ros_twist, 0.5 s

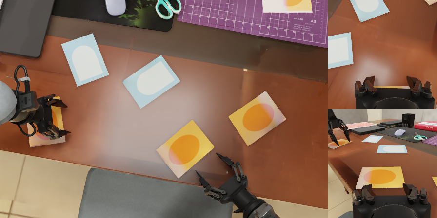R 293 -129 33, 57 69 -44, 78 -63 0, 74. L 343 275 23, 15 -40 -91, -93 -36 0, 75. Camera 128 -39 1301, 22 4 -97, 19 -98 0

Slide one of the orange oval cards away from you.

right_twist: {linear: {x: -0.001, y: 0.000, z: -0.035}, angular: {x: 0.00, y: 0.00, z: 0.00}}
right_gripper: {position: 0.075}
left_twist: {linear: {x: 0.000, y: 0.000, z: -0.017}, angular: {x: 0.00, y: 0.00, z: 0.00}}
left_gripper: {position: 0.075}
